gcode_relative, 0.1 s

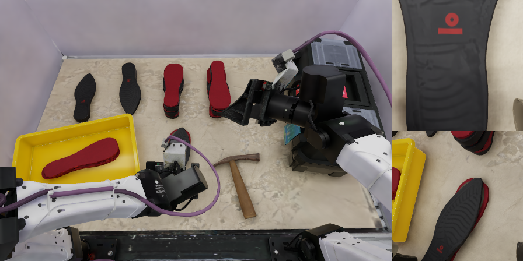R 315 -117 229, 59 69 -42, 41 -70 -58, 90. L 185 56 32, 61 -2 -80, -4 -100 -1, 90. Camera 0 -7 694, 49 -1 -87, -1 -100 0

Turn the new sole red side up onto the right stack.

T1 G91 G1 X0.6 Y-0.1 Z1.2 A0.0 B0.0 C0.0 S90.4
T2 G91 G1 X-0.3 Y0.1 Z-0.1 A0.0 B0.0 C0.0 S90.4
